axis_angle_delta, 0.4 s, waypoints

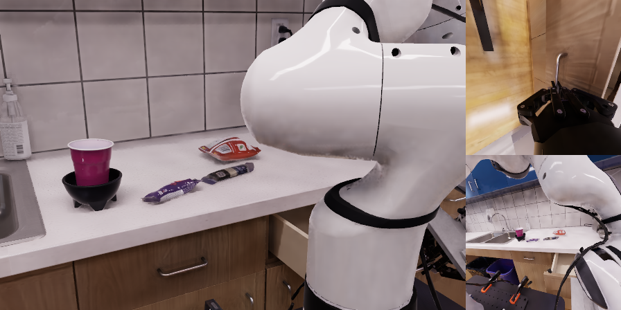R 243 -436 63, 57 2 -82, 82 2 57, 9. Camera -309 310 568, 85 -44 -29, -46 -89 0

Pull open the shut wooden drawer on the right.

position: 0.2 -0.1 0.8; rotation: 0.03 -0.92 -0.38 1.6; gripper: 2.4
